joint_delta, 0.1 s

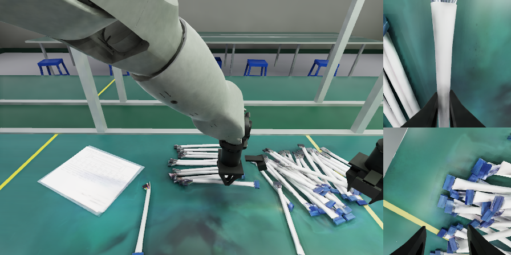R joints 21 -146 5 116 -32 14 43, 468 -382 124, 0 0 -100, 82 57 0, 44. L joints -50 184 31 -91 92 29 38, 567 -57 59, 0 0 -100, -100 7 0, 12. Torso joints -520. Base. Camera 151 58 532, 84 0 -54, 0 -100 0

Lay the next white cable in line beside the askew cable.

R500500500500500500500499 L512491488471436440513488 B500500500
